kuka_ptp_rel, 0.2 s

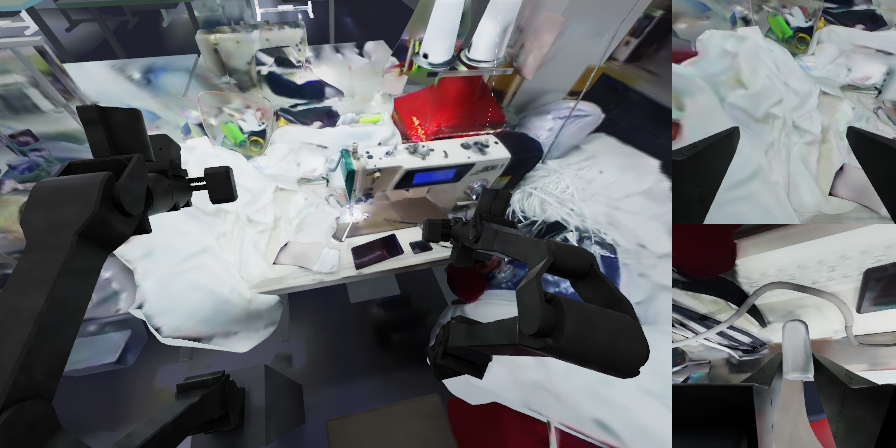R joints -30 80 32 -2 -11 167, 306 -373 48, 63 -16 -76, 24 97 -1, 20. L joints -1 71 73 -44 0 0, 354 224 276, 75 -1 -66, -2 -100 0, 86. Camera -33 17 624, 58 -11 -81, -19 -98 0

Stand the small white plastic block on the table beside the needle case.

R: PTP_REL {A1 0.02, A2 0.75, A3 -0.45, A4 1.23, A5 0.02, A6 0.03}
R: GRIP(15.8)
